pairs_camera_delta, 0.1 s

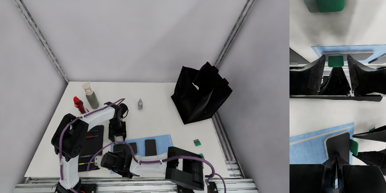R -146 325 781, -45 6 89, -2 -100 6, 0. L -155 268 823, 4 76 65, 99 -13 9, 49. Camera 842, 2 -62 -79

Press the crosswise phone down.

R: position x=+11 y=+12 z=+5 rotation rx=-2.0 ry=+2.3 rz=-2.3 | L: position x=-3 y=-16 z=-24 rotation rx=-0.6 ry=-0.1 rz=-0.5 grip=+1
